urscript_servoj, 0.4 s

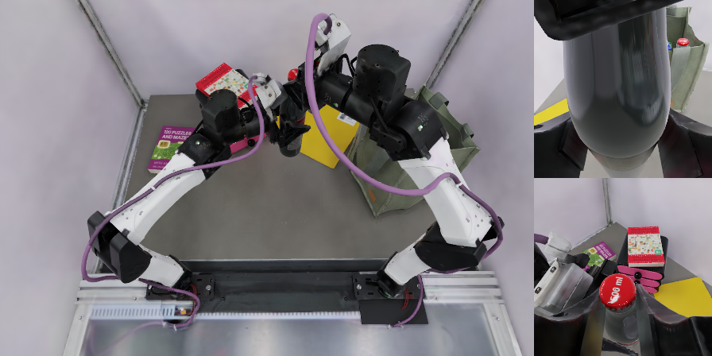R joints 44 88 125 -43 0 -2, 300 -18 514, 70 71 -11, 71 -70 1, 29. L joints -39 83 82 0 29 6, 311 -43 397, 38 -92 -1, -92 -38 -8, 56. Camera -172 13 959, 49 3 -87, 0 -100 -4
servoj([0.7754, 1.5387, 2.1847, -0.7513, -0.0044, -0.0308]) # right
rq_move(169) # right
servoj([-0.6817, 1.4447, 1.4375, -0.0050, 0.5087, 0.0995]) # left
rq_move(88) # left

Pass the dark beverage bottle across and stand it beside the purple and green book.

servoj([0.7738, 1.5391, 2.1853, -0.6834, -0.0083, -0.0211]) # right
rq_move(255) # right
servoj([-0.6785, 1.4407, 1.4374, 0.0156, 0.5139, 0.0965]) # left
rq_move(208) # left
